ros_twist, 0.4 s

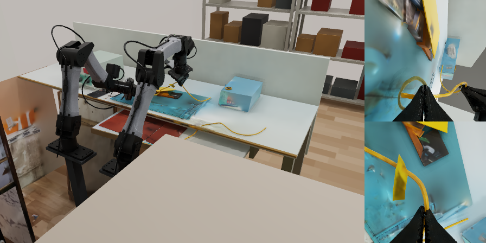R 521 -67 161, 33 20 -92, 91 -33 25, 4. L 468 116 97, 71 -61 -36, 28 -22 93, 2. Camera -669 -777 724, 75 44 -49, 51 -86 0

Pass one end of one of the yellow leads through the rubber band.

right_twist: {linear: {x: 0.011, y: 0.006, z: -0.024}, angular: {x: 0.01, y: 0.00, z: 0.15}}
right_gripper: {position: 0.000}
left_twist: {linear: {x: -0.008, y: -0.080, z: -0.001}, angular: {x: 0.00, y: 0.00, z: 0.17}}
left_gripper: {position: 0.000}
